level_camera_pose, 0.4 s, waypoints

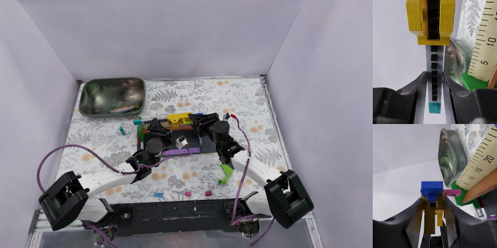R 31 759 447, -46 25 85, 4 97 -25, 33. L -124 761 423, 18 18 97, 4 98 -19, 22. Camera 966, 1 88 48, 100 -1 0
R508690362454525585504597475033 L469690356518518597504598481022

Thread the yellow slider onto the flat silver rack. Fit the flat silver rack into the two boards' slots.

R505691364459527587503596472000 L469691358510519598503598481000
